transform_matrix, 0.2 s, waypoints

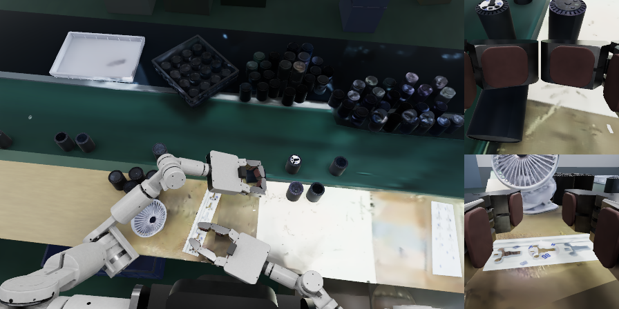R 329 143 63, 37 93 -5, 93 -37 -3, 56. L 564 -129 84, 17 -83 -53, -99 -16 -5, 0. Camera 19 -8 1278, 48 3 -88, 8 -100 1
right matrix: 0.053 0.928 0.369 0.329 0.038 -0.371 0.928 0.143 0.998 -0.035 -0.055 0.063; gripper: 0.056
left matrix: 0.044 -0.985 0.167 0.564 -0.530 -0.164 -0.832 -0.129 0.847 -0.052 -0.530 0.084; gripper: 0.000

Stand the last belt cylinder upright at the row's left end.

right matrix: 0.053 0.928 0.368 0.329 0.037 -0.370 0.928 0.143 0.998 -0.035 -0.054 0.063; gripper: 0.055
left matrix: 0.044 -0.985 0.167 0.570 -0.535 -0.164 -0.829 -0.124 0.844 -0.053 -0.534 0.085
